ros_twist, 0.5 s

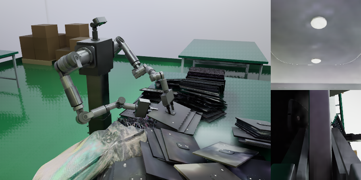R 511 -7 106, 84 49 -23, 29 -7 95, 10. L 623 41 102, 30 -1 -95, 12 99 3, 71. Camera 944 -1677 905, -32 88 -34, 94 34 0

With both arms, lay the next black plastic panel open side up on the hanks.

right_twist: {linear: {x: 0.007, y: -0.007, z: 0.030}, angular: {x: 0.09, y: 0.10, z: 0.23}}
right_gripper: {position: 0.007}
left_twist: {linear: {x: 0.005, y: -0.004, z: 0.015}, angular: {x: 0.00, y: 0.00, z: 0.00}}
left_gripper: {position: 0.056}
